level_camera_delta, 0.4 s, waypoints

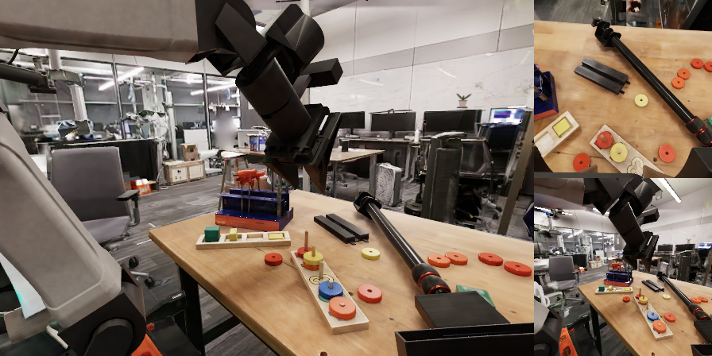R 62 101 418, 50 68 54, 73 0 -68, 50. Camera 276, -1 21 98, 100 3 0

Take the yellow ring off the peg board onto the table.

R496552484499471501508
